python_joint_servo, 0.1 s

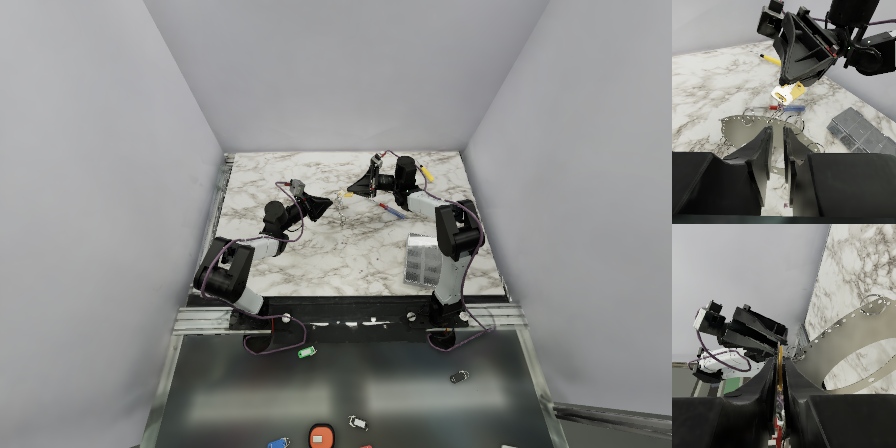R joints 17 113 71 33 -63 71, 400 -13 209, 18 98 -7, 16 -10 -98, 3. L joints -20 88 32 64 33 -26, 351 71 204, 60 -80 10, -77 -53 36, 9. Camera -169 50 952, 50 -1 -87, -1 -100 0
right.servo_j([0.289, 1.971, 1.240, 0.576, -1.100, 1.245])
right.gripper.move(0.003)
left.servo_j([-0.350, 1.535, 0.561, 1.108, 0.585, -0.452])
left.gripper.move(0.009)

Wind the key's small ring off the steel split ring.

right.servo_j([0.289, 1.972, 1.240, 0.576, -1.100, 1.245])
right.gripper.move(0.000)
left.servo_j([-0.361, 1.444, 0.654, 0.715, 0.590, -0.192])
